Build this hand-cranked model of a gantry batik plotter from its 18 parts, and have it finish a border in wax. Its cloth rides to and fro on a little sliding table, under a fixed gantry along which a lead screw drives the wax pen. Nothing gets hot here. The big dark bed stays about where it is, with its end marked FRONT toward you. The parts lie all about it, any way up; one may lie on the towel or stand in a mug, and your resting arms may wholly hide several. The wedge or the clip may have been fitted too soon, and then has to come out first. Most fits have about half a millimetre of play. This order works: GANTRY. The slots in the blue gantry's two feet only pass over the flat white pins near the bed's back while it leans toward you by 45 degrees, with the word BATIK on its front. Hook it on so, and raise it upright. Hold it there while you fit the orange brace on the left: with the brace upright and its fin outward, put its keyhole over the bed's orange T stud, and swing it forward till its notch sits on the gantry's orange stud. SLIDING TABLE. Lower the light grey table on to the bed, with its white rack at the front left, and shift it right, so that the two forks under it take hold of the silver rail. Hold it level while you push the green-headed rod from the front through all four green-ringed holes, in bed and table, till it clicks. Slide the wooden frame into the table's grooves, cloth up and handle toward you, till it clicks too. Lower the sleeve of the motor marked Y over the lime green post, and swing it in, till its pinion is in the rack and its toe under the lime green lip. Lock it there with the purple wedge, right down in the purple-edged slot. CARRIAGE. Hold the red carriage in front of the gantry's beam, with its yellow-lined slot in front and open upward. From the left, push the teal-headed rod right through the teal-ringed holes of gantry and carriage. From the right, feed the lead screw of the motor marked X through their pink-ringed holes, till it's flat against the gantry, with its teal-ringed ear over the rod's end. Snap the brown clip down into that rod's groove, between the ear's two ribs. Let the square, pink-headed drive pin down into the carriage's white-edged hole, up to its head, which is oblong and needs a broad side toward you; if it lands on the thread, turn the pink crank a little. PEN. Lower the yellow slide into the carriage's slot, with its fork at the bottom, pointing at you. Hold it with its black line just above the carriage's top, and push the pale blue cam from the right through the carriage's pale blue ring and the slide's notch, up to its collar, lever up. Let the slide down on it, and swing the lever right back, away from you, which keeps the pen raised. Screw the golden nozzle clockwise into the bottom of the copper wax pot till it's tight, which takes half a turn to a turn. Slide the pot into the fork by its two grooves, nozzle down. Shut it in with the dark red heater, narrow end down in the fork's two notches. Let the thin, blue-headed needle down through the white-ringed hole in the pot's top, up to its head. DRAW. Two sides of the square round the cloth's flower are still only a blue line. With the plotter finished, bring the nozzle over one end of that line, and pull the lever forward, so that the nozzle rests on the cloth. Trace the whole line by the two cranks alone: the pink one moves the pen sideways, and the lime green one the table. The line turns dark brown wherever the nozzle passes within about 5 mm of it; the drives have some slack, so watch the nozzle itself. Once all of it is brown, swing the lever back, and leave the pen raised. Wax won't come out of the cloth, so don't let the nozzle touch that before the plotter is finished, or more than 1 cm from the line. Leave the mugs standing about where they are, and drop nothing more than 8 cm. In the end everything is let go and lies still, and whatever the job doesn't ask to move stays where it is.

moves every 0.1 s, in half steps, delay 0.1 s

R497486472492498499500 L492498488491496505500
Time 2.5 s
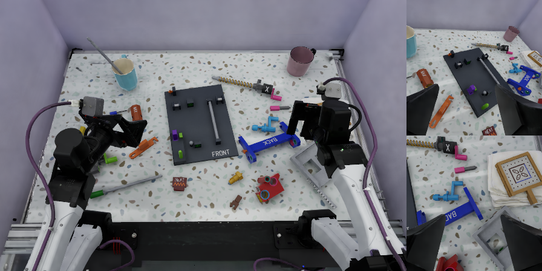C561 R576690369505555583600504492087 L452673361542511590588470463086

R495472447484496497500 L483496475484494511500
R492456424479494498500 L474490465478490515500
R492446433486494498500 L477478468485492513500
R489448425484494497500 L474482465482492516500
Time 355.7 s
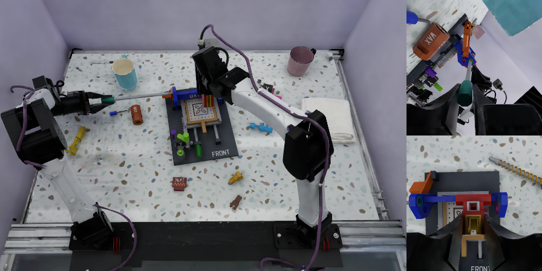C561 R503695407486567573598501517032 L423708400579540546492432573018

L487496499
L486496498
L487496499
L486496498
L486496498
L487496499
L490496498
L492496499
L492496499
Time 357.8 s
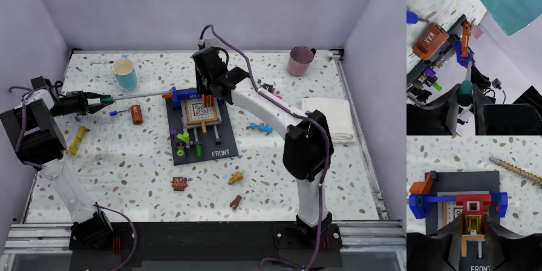C561 R503695407486567573598501517032 L422707400579539547491431572018

L508496501503498503490
L508502501
L508506501
L508506506
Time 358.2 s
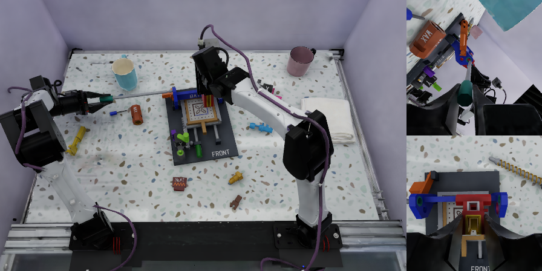C561 R503695407486567573598501517032 L422706400578539549491430571018

L510506507
L514506504
L517506505
L520506504
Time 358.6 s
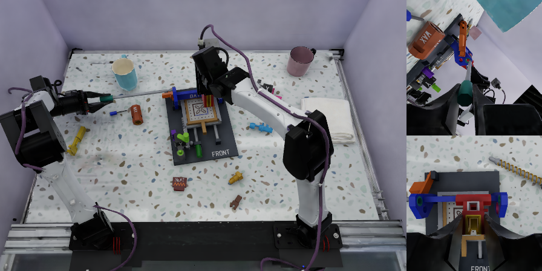C561 R503695407486567573598501517032 L422706400578538550490429570018

L523506503
L523510501496504500490
L523516501494504499490
L523516501492504499490
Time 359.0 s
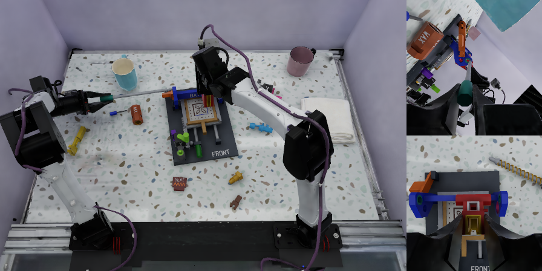C561 R503695407486567573598501517032 L423706401577538551489429570018

L523516501492504499490
L523516501494504499490
L523516501494504499490
L523516501492504499490
L522516501492504499490
L522516499494504499490
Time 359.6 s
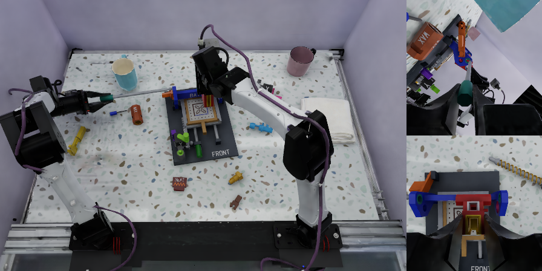C561 R503695407486567573598501517032 L423706401577538551489429570018

L522514499494504499490
L520514498494506499490
L520514498494506499490
L520514498494506499490
